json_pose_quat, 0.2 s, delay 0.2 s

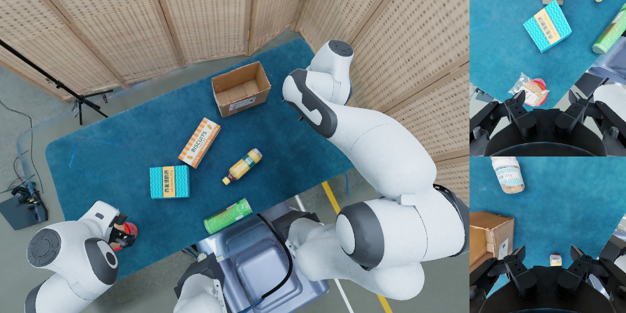R 470 -400 211, -4 20 -98, -98 -18 0, 85. L 346 327 280, 1 1 -100, -82 -58 -2, 85. Camera 251 -37 1101, 17 -9 -98, -45 -89 0
{"right": {"position": [0.470, -0.400, 0.211], "rotation": [0.065, -0.762, 0.639, 0.080], "gripper": 0.085}, "left": {"position": [0.346, 0.327, 0.280], "rotation": [0.007, -0.888, 0.460, -0.002], "gripper": 0.085}}

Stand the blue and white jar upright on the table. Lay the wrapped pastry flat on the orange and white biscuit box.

{"right": {"position": [0.515, -0.447, 0.175], "rotation": [0.080, -0.779, 0.611, 0.117]}, "left": {"position": [0.348, 0.345, 0.262], "rotation": [0.003, -0.930, 0.367, -0.001]}}
